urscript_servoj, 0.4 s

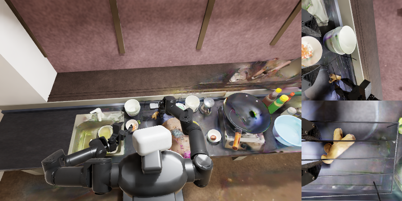R joints 108 -171 -77 -34 -20 14 47, 611 -109 17, 19 18 -97, 98 6 20, 42. L joints -28 77 -69 -133 67 1 37, 438 168 193, 82 -34 -46, -38 -93 0, 63. Camera -147 8 1353, 56 -3 -83, -7 -100 -1
servoj([1.8775, -2.9856, -1.3489, -0.5982, -0.3516, 0.2529, 0.8128]) # right
rq_move(140) # right
servoj([-0.4931, 1.3372, -1.1957, -2.3151, 1.1624, 0.0161, 0.6411]) # left
rq_move(82) # left

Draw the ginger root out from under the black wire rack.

servoj([1.8778, -2.9976, -1.3544, -0.5821, -0.3528, 0.2462, 0.8069]) # right
rq_move(143) # right
rq_move(83) # left
